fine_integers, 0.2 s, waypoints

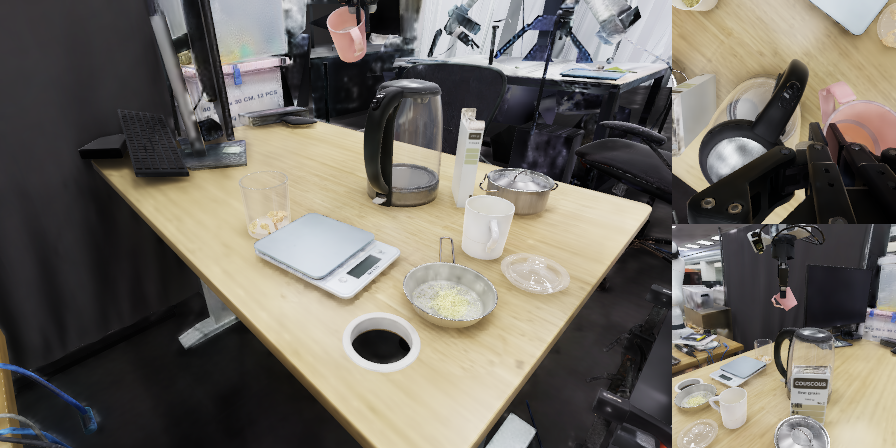R 673 46 336, -3 -5 -100, 74 67 -6, 9. Camera 202 527 344, 66 -57 -49, -67 -74 -3
67260,4608,33641,-12618,-28712,958,865

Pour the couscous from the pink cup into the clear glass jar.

57950,861,32424,-11433,-26553,-1649,0
